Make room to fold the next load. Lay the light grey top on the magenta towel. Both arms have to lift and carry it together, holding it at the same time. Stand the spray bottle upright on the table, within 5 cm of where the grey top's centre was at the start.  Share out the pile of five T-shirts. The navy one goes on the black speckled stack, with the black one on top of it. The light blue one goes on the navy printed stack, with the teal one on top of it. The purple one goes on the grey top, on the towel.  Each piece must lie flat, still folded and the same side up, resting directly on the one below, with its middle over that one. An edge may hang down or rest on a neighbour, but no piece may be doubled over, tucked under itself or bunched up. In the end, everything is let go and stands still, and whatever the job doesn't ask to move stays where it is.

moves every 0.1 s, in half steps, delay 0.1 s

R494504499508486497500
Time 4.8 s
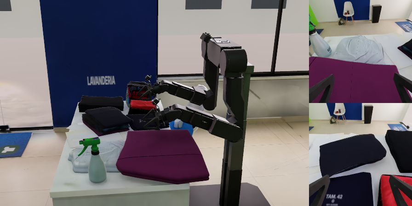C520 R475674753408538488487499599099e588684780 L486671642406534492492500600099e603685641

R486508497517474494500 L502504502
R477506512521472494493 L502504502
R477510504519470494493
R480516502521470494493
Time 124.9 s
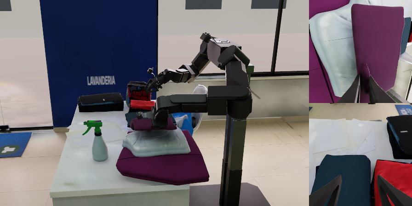C520 R486665756420558486483500598058e558648827 L503663610486582556493443582013e586608570

L513536457492496495490
L513540455493496493490
L512532465494496495490
L511528471494494495490
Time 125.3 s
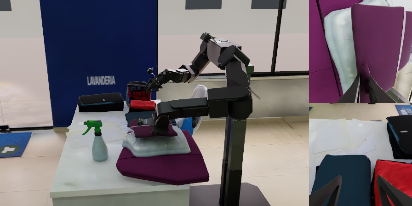C520 R486665756420558486483500598058e558648827 L504669604486584553492446584013e586609570

L513528475494496495490
L510526477496498496490
L510524477496496496490e498492500
L511524475494496495490e498490498
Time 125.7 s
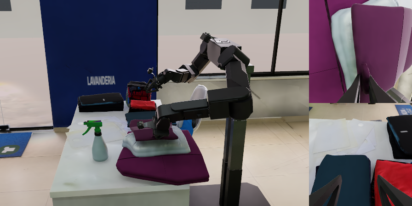C520 R486665756420558486483500598058e558648827 L504672602486585551491447585013e586609570

L508518477494498495490
L503508476
L502506480
L506506483
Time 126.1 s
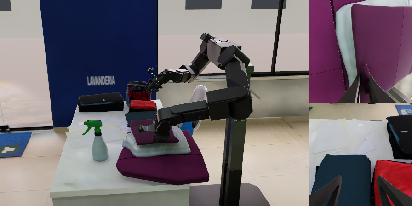C520 R486665756420558486483500598058e558648827 L505675601488586550490449585013e585609571

L506506485
L506506485
L506506485
L505506486
L505504488
L505502490
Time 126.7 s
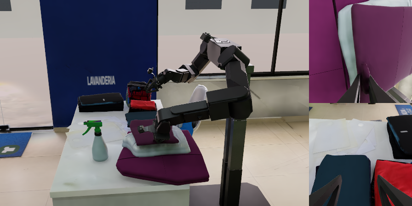C520 R486665756420558486483500598058e558648827 L505675600487586550490449585013e585609571

L503502490
L503502492
hold
hold
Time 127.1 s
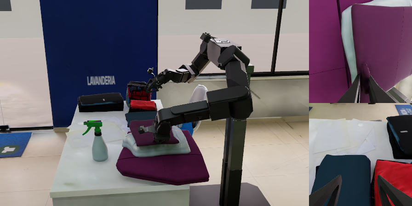C520 R486665756420558486483500598058e558648827 L505676599487586549489450586013e586609570

hold
L500500500500500500518
L500500500500500500518
L500500500500500500514
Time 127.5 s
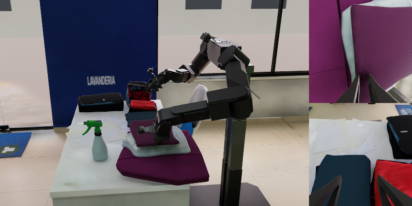C520 R486665756420558486483500598058e558648827 L505676599487586549489450586021e586608570

hold
hold
hold
hold
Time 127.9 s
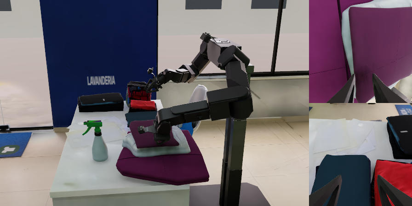C520 R486665756420558486483500598058e558648827 L505675599487586549489450586029e586608570

L504458484500500500505
L506414466500500500505
L499386450499498506511
L493382451501498508509
L497396455502500504513
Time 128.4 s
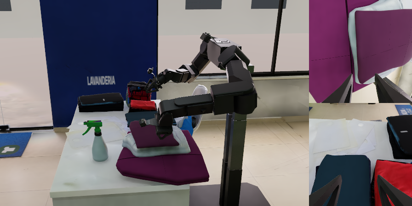C520 R486665756420558486483500598058e558648827 L508661591489587548488451586038e590602569

L495398451501498506509
L494434465501496506505
L494472485501496506500
L496496504
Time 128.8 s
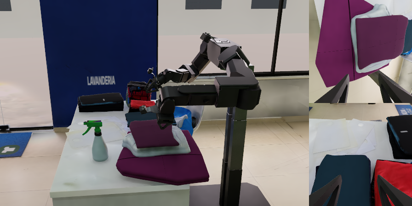C520 R486665756420558486483500598058e558648827 L508646583487587548489451586049e593598569

L495498506
L495496506
L495496506
L498498504
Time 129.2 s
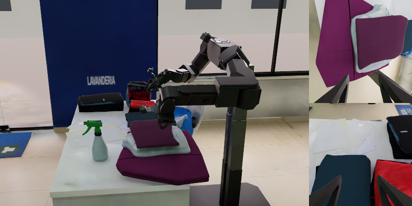C520 R486665756420558486483500598058e558648827 L508646583487587548489450586049e593598569

hold
hold
hold
hold
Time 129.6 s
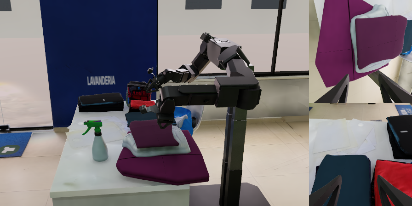C520 R486665756420558486483500598058e558648827 L508646583487586548489450586049e593598569

hold
hold
hold
hold
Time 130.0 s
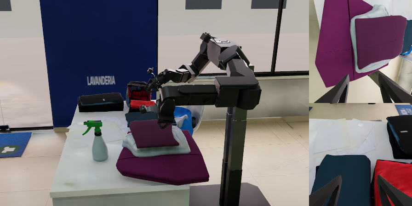C520 R486665756420558486483500598058e558648827 L508646583487586549489450586049e593598569

hold
hold
hold
hold
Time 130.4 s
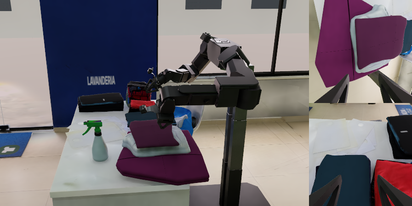C520 R486665756420558486483500598059e558648827 L508646583487586549489450586049e593598569

done
